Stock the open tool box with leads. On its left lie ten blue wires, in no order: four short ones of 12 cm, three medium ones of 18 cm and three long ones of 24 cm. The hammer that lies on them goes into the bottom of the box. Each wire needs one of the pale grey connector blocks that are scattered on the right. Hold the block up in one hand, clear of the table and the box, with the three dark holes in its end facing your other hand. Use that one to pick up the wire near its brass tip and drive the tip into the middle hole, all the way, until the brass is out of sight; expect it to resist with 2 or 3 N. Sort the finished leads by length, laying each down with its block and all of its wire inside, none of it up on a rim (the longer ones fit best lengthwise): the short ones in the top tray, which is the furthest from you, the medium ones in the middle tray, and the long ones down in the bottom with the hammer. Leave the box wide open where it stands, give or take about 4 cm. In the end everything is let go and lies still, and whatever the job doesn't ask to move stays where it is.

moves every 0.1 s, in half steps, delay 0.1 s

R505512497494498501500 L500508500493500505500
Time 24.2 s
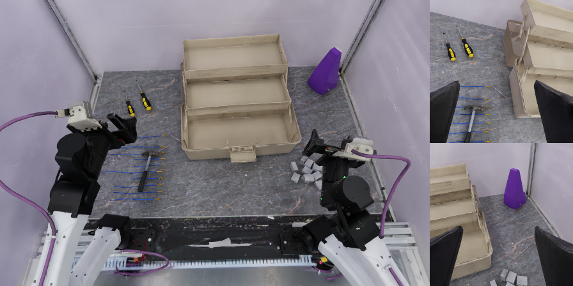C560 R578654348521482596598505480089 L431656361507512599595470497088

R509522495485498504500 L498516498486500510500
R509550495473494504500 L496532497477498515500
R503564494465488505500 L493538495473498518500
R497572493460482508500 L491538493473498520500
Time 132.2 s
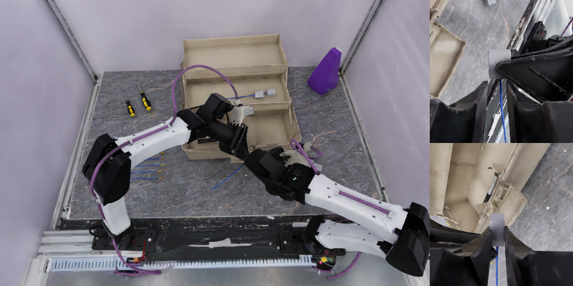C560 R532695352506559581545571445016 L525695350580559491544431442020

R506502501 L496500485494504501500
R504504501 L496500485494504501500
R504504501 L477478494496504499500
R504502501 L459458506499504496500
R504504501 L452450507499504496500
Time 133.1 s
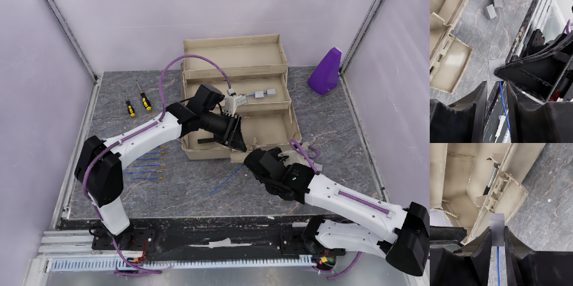C560 R530696351501561579544571445016 L520687355584554498540435435021

R521498507505508491490 L394570465537496520500
R521498507503508490490 L399578472541496521500
R518492515503510494490 L398576480543494521500
R513488520498512498490 L397572484547496521500
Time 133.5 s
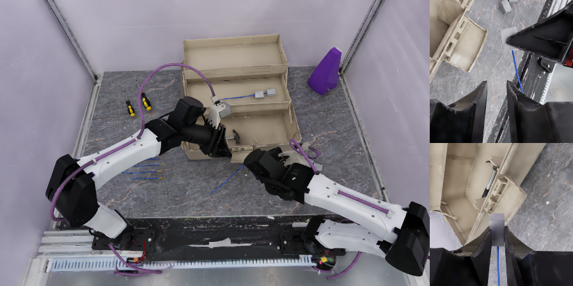C560 R531696351504561579545570444016 L509690352584553512541452423021

R506480537493520503490 L391572485547498523500
R506474552489526506490 L387578487544500527500
R504474565486530510490 L383586482534504531500
R504478569484530512490 L382594476525508534500
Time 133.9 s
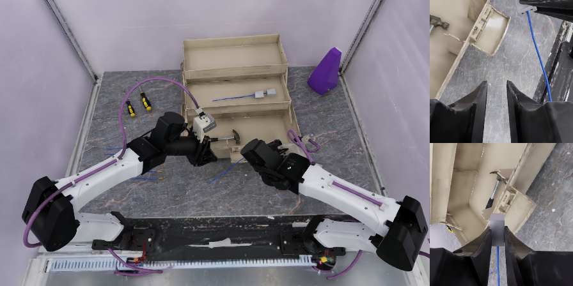C560 R532693357511562578541568440016 L497693352582550528544476413021

R499486557484524512490 L395594470515510535500
R497490558484518512490 L392598463508514538500
R497492562484514510490 L391600459504518539500
R498490568484514510490 L386606454500520540500
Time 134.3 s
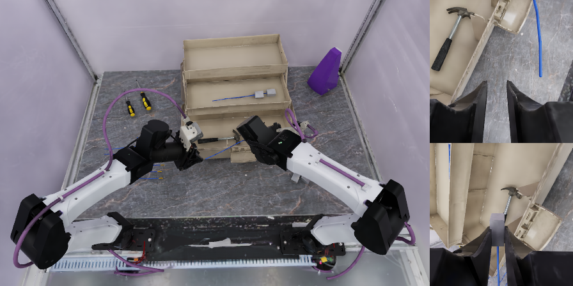C560 R533688370521566572530566431016 L484697355578550537544499410021

R495496546489508508490 L410600444489518535500
R493498545489506508490 L421600437481522533500
R496496550487506508490 L425596434477524533500
R494488566489506508490 L419598435475524533500
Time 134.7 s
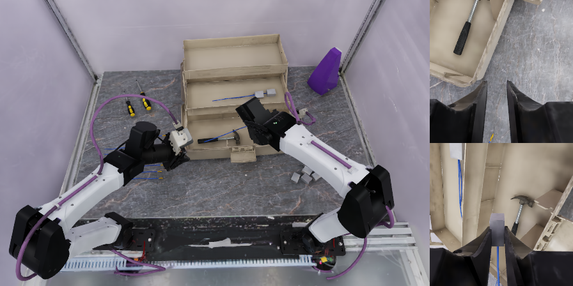C560 R533687378524569569525564427016 L475701356575554539540510409021

R498492579489508508490 L419596437473522530500
R497498574487506506490 L429590432471524528500
R495496570487504506490 L440584432470524524500
R497494572487504506490 L444576433470524522496
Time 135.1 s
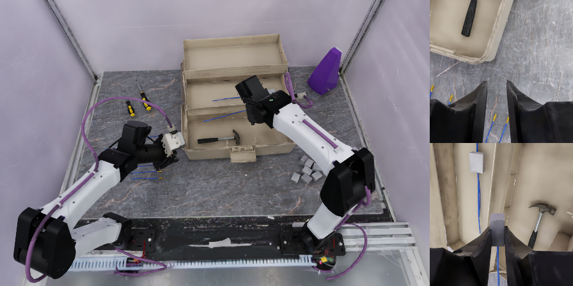C560 R533684392527571565519563424016 L466705358570561537534517408021

R499496571487504506490 L443566435473522520500
R500496567487504506490 L447556437473522518500
R500502569485504504490 L447554435473522516500
R500508569483504503490 L448556433471524516500
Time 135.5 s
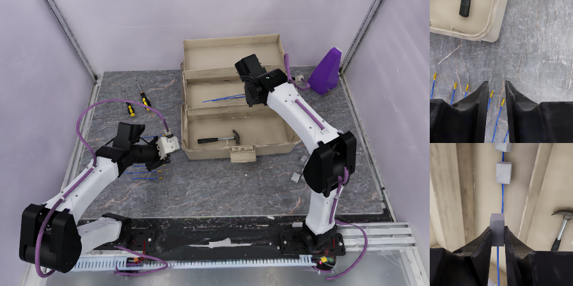C560 R533681406529572563514562422016 L458710359567567534527520406018

R499512559483504503490 L452558428470522514500
R501544545478504501490 L449560425467524515500
R502566527474502498490 L449558423468524513500
R500564512476502498490 L459552425468522509500
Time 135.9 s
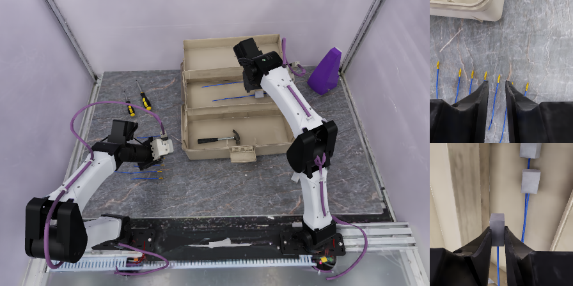C560 R533683420531575558511558419016 L450714360562573530519523405018

R498566500476500498490 L466548420469520507500
R497556493480500499490 L474544417469520505500
R497544491486500502490 L476542419467516505500
R495540493488500502490 L480540420465514505500
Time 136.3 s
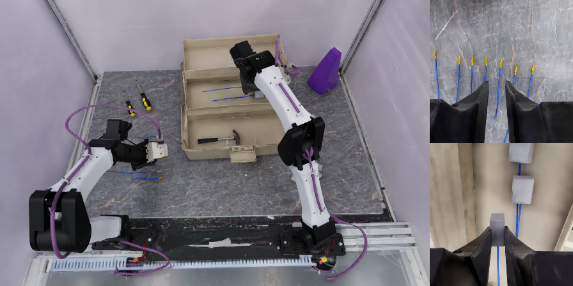C560 R533691421534578552513551415016 L445717360559576527512525404018

R495534495489500504490 L486536419465512503500
R495538495490500502490 L488534419465510501500
R493540495490500502490 L486536419465508501500
R493536495490500502490 L484536419463508502500
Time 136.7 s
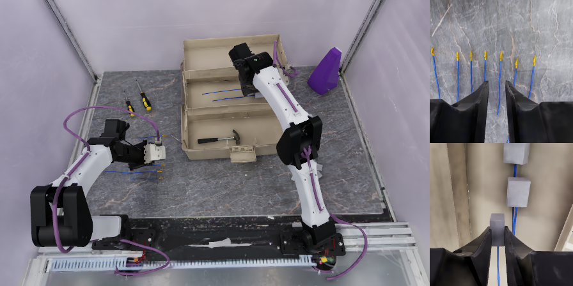C560 R533694421535579550514549414016 L442718360558578524507525403018

R493530495491500503490 L488534417464508500500
R493530495491500503490 L488534417464508500500
R493526495491500503490 L487534415464508500500
R495520495493500503490 L491532416464506500500
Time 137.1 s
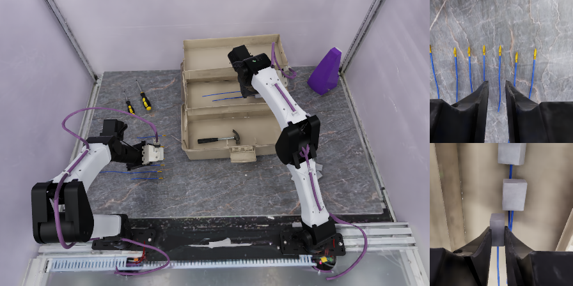C560 R533697421536580549514547413016 L440720360557579523504525403018

R495516495493502503490 L495528416464504500500
R497512493495502505490 L501526417464504498500
R497510493495502505490 L501524417464502498500
R497510493495502505490 L503524417464502497500
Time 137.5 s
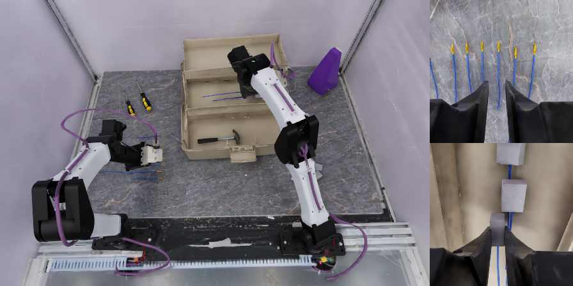C560 R532698421536580548514546412016 L439721360556580522503525403018

R497510493495502505490 L503524417464502497500
R497510493495500505490 L502524419464502497500
R497510493 L503522426466500497500
R497508495 L504520432470500497500
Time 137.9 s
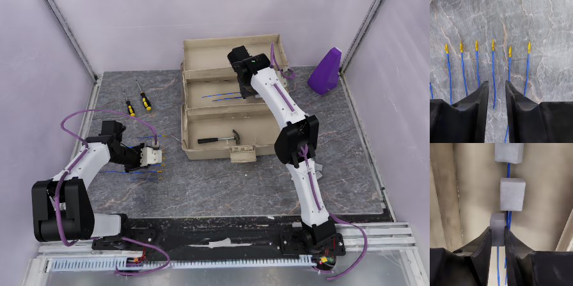C560 R532698421535581547514545412016 L439721357556581518502521402018

R499506496 L505518442474500496500
L505514452478500497500
L505508466484500498500
R500492502 L505504479490500498500
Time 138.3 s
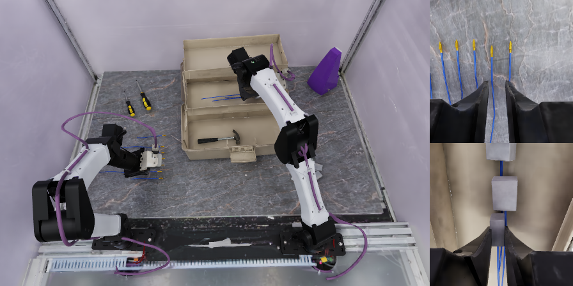C560 R532700420535582545514543411016 L439723352557581512502513401018

R500492502 L504502488494500497500
R500492502 L503500494
R500492502
R500492502 L504498503
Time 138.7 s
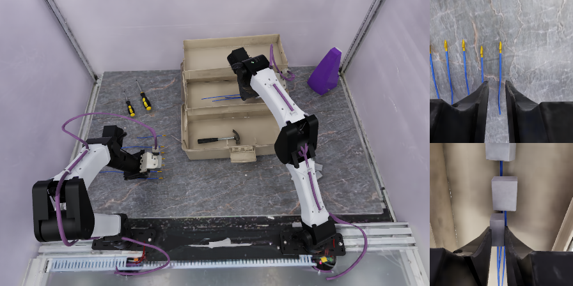C560 R532700420535582545514543411016 L439724349557582509502509400018

R500492502 L503498505
R500492502 L501498504
R498492502 L501498504
R500492502 L499498504
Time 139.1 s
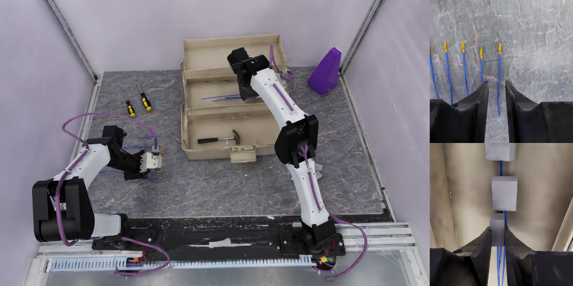C560 R532700420535582545514543411016 L439724349558581509502509400018

R500492502
R500494502
R498494502 L499500504
R500494500
R502494500
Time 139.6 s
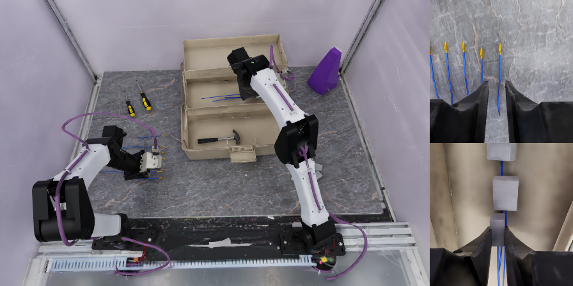C560 R531700420534582546514544411016 L439724349558581509502509400018

R502494500
R500496500
R500496500
R500496500
R500494500
R500496500
R500496500
R500496500
R500496500500500498514
R500498500500500498507
R503484496502502500506
R508476489504502501500
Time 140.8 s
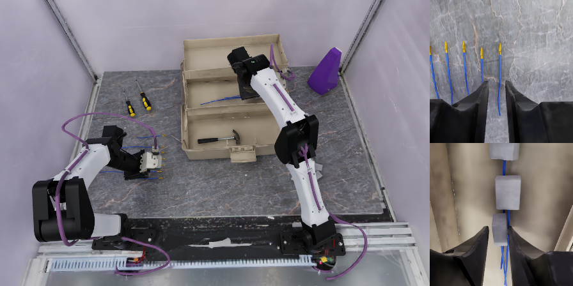C560 R531699420534582546514545412024 L439724349558581509502509400018

R513438484512500504500
R516402478519498505500
R525402471522486501500
R529424466519476495500
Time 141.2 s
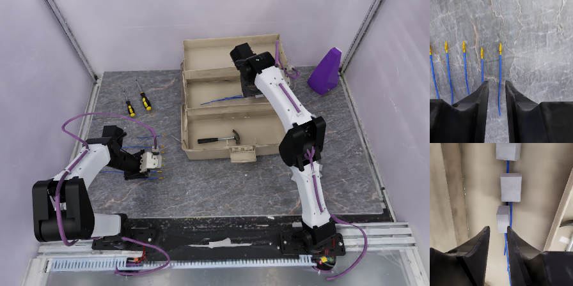C560 R533686417531579553512552416022 L439724350558581509502510400018

R539474455509464481500
R542504462504456474500
R542528466501452468500
R539534468501448466500
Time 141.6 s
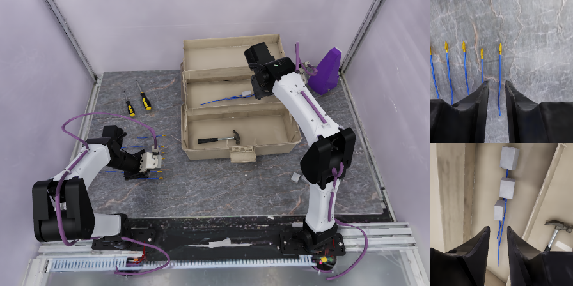C560 R540680408529575560527554420022 L439724350558581509502510400018

R535530467502448464500
R536524465503446464500
R536520465503448464500
R538522463504448462500
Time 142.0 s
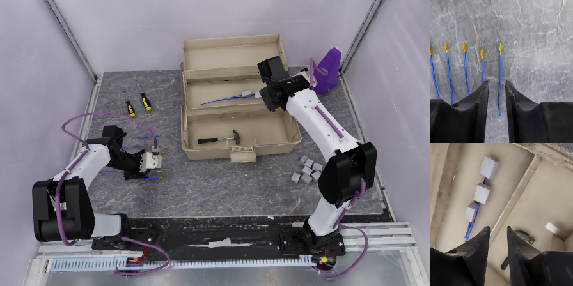C560 R548682399527570566551547428022 L439724350558581509502510400018

R538524463504448460500
R538528463502448458500
R538528463502450458500
R538528465502450458500
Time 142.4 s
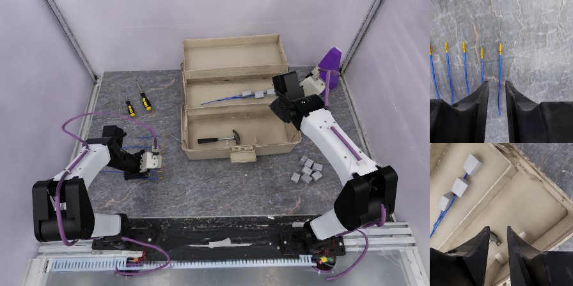C560 R555683390524565572573538443022 L439724350558581509502510400018

R538530465503450456500
R538532465501450456500
R537532467501450456500
R537534467501450456500
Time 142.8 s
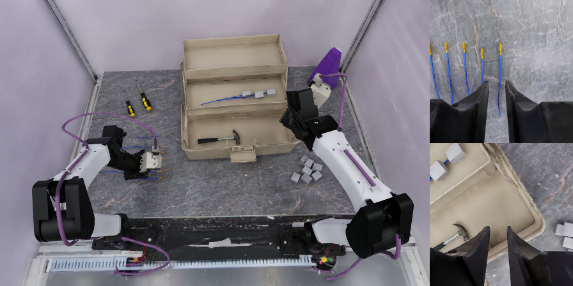C560 R562684381520559578588523459022 L439724350558581509502510400018

R535536469498450457500
R533538469498448457500
R531540472498448457500
R529544472496446459500
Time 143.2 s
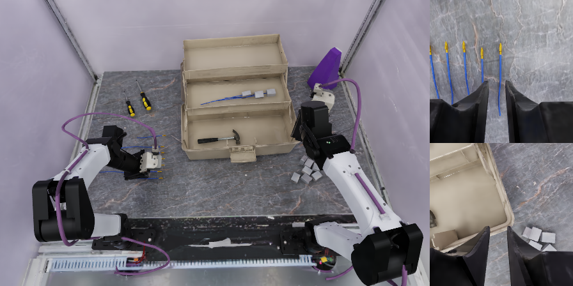C560 R570686373516555582597506477022 L439724350558581509502510400018

R526548476496444461500
R523548479494442463500
R517554482493440465500
R513558484491436468500
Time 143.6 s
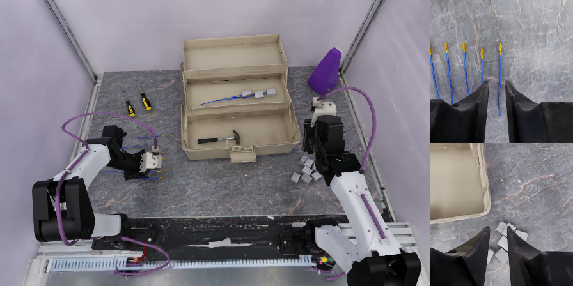C560 R577691366509555583599488497022 L439724350558581509502510400018

R504568488488432476506
R499576492484430483506
R490578502483428491508
R480578509482426497500
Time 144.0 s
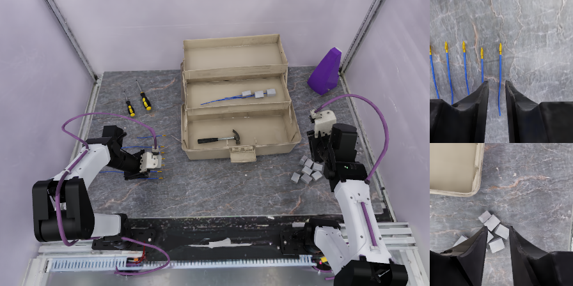C560 R582697363497558581595477520028 L439724350558581509502510400018

R475574516485426504505
R473568520488426510500
R471560520494430513505
R471544520500434516500
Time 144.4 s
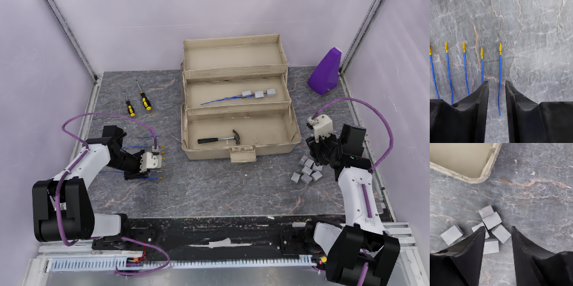C560 R582707364476566571586481546034 L439724350558581509502510400018

R471530520504442515500
R473516516506456513500
R474516512504464513500
R476516509504468515500
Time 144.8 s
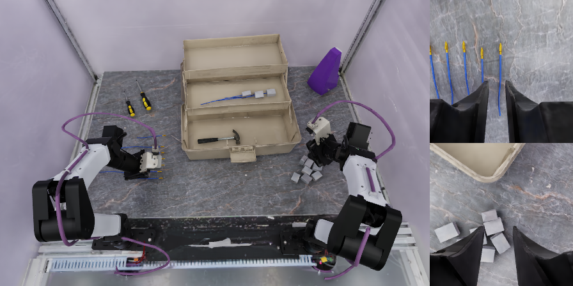C560 R581712365460566564575484564036 L439724350558581509502510400018

R480522509502470516500
R481528507500470516500
R479524505500474516500
R479518505500476514500
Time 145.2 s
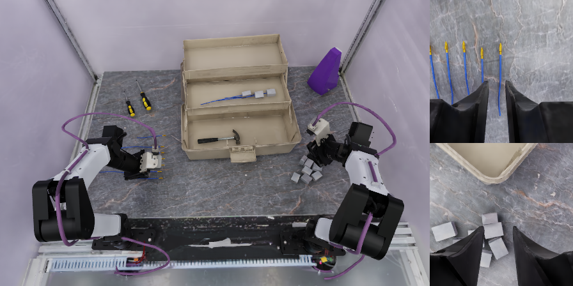C560 R581714366453565560569485571036 L439724350558581509502510400018

R481516505502480514500
R481512505500484514500
R481512503500486514500
R481510503498490514500
